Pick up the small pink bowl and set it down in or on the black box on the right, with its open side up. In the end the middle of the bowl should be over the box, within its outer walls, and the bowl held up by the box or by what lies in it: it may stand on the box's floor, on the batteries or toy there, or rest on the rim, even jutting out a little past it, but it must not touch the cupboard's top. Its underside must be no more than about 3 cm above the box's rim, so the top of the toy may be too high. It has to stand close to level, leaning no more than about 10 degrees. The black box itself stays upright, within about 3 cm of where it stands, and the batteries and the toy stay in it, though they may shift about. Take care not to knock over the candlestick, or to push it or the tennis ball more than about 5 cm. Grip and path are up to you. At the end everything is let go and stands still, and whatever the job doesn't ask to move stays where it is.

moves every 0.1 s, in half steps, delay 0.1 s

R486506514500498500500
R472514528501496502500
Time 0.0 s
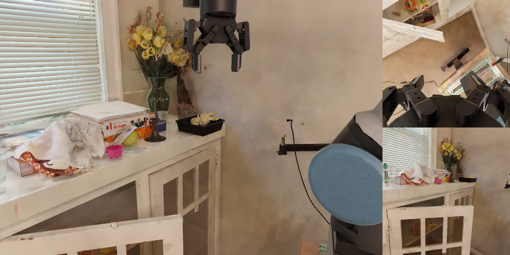C515 R514512402500600501592500540085

R440530560503490501500
R412542591503486503500
R382556620506480504500
R362566641506474504500
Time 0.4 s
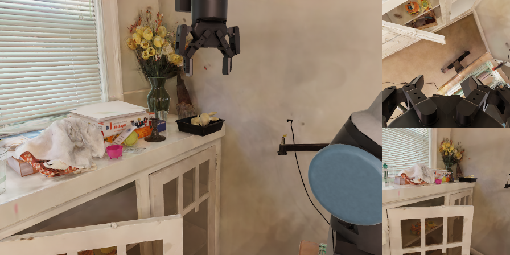C515 R507515410499600502590500544085

R350574652507468506500
R344580659507466506500
R341584662509462507500
R339588663509460507500
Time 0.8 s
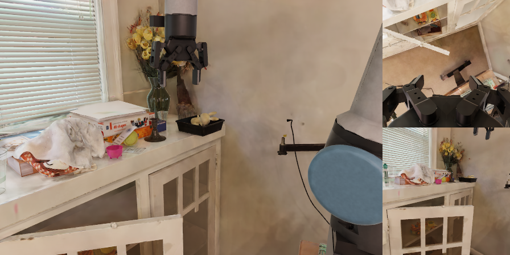C515 R489524429496600505583501555085

R341594662509460507500
R340600661509460507500
R343608657509462507500
R345614657509462507500
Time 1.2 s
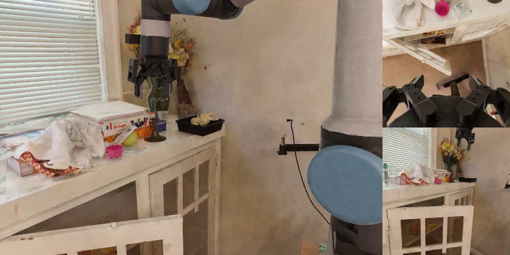C515 R470534448492599508573501568085

R350622652507466506500
R353630649507470506500
R364634638504476505500
R374636628503482503500
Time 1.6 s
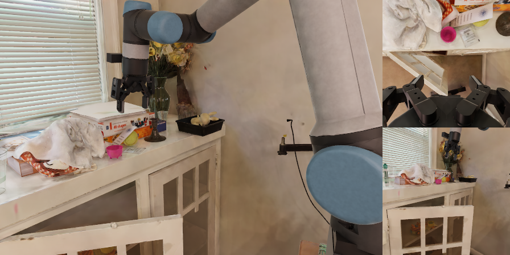C515 R452548467488599510563500578085

R399620603503488501500
R422602581501494502500
R450572552
R470546532
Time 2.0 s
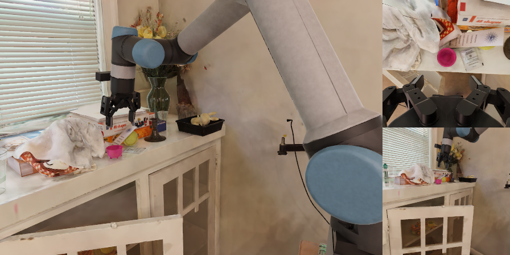C515 R440562479486599510560500580085

R484528515
R492516507
R497510503
R501506502
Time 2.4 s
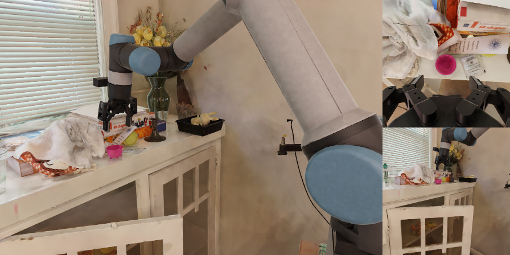C515 R438565480486598510559500580085

R500504500
hold
hold
hold
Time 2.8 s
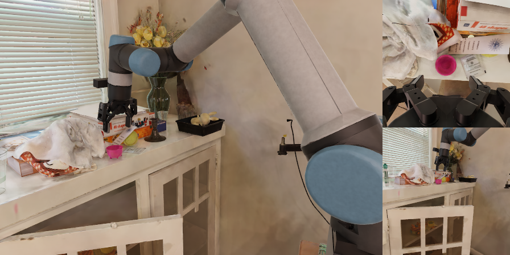C515 R438565481486599510559500580085

hold
R493516505
R486530508
R475562514
R467588520
R470600516
R475604512
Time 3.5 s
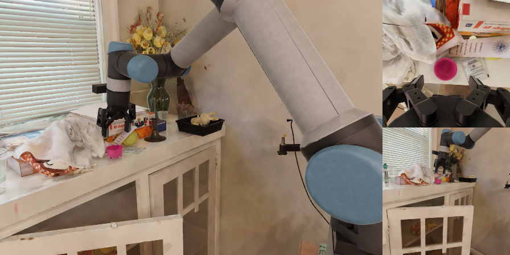C515 R435573483486599510559501580085

R483590507
R490576502
R494552500
R497532497
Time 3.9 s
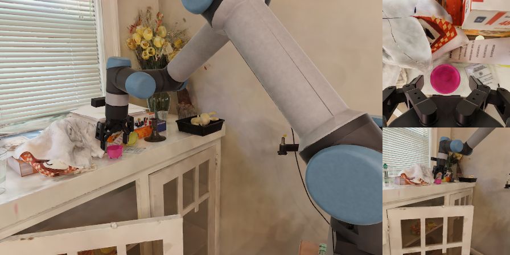C515 R433583484486598510559501580085

R499518496
R499510496
R500506496
R500506496
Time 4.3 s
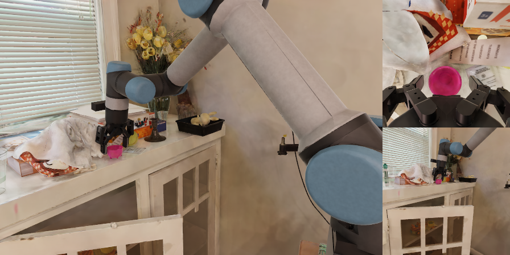C515 R433585484486598510559501580085

R500504496
R500504496
hold
hold
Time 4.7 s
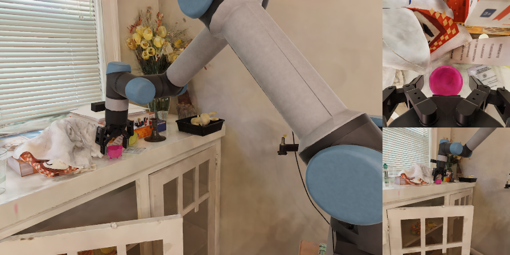C515 R433586483486599510559500580085

hold
hold
hold
R500496500500500500460
R500496500500500500460
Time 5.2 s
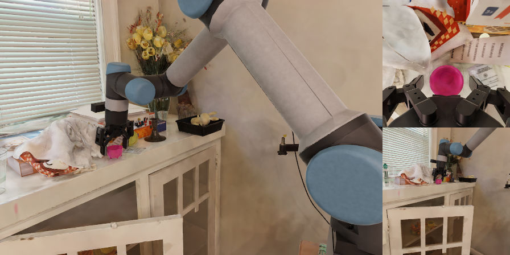C515 R433586483486599510559500580085

R500496500500500500460
R501496502
R499496503500500500460
R499496503500500500460
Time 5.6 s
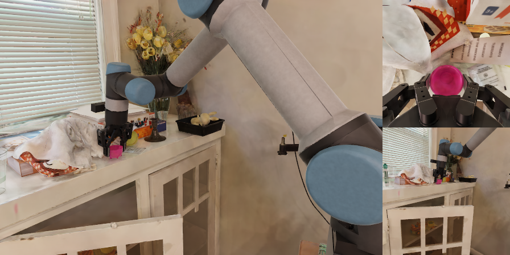C515 R433586483486599510559500580053

R499496503500500500460
R499496503502500499460
R499496503502500499460
hold
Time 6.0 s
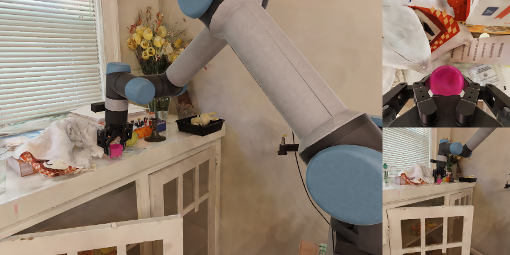C515 R433586483486599510559500580052

hold
R500482500
R502466499
R507428501
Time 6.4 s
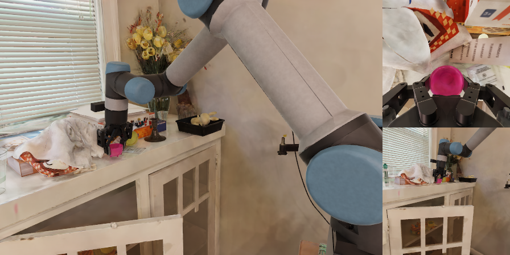C515 R433585484487599510559500580052

R512394504500502500490
R536366526500516500490
R560346549500528500490
R595362583500548500490
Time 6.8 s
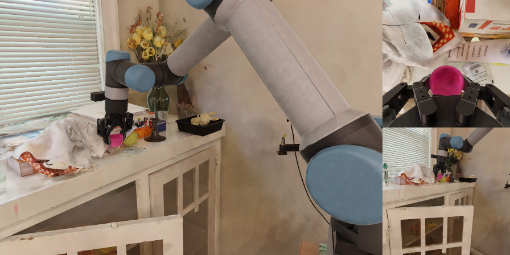C515 R435572485487599511562500579052

R623384608501564502490
R644416628501580502490
R658442642501594502490
R665462649500606500490
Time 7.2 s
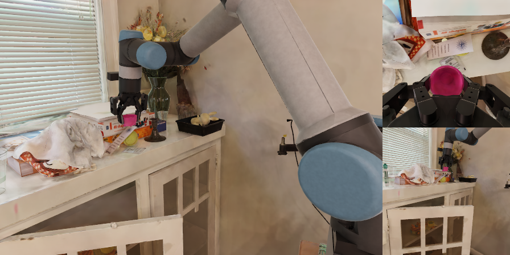C515 R449559498490598514581500559052

R668478652498614501490
R670488656498618501490
R669496659500620500490
R667508660500616500490
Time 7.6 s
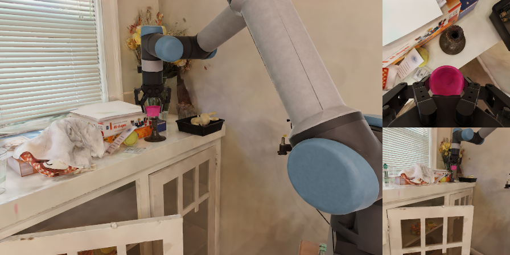C515 R467556514496599517598500522052

R667516660500612500490
R658524652500602500490
R648528644500592500490
R620528618498572501490
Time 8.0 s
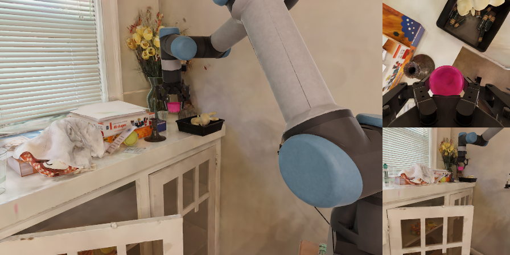C515 R486556533504598517597500476052

R595526593498556501490
R564522563498536501490
R541518538498522501490
R523514521497512499490
